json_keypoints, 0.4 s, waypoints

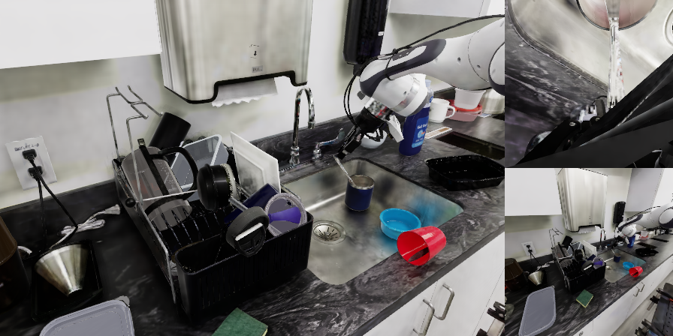R 741 -376 200, 42 25 -87, -51 86 1, 34. Camera 184 516 690, 66 -58 -48, -67 -75 -1
{"arm": {"points": [691.5, -406.4, 304.9, 755.3, -399.0, 199.9, 727.5, -352.8, 200.2]}}

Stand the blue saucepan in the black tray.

{"arm": {"points": [669.0, -414.5, 351.3, 731.2, -409.3, 245.1, 704.0, -360.9, 246.0]}}
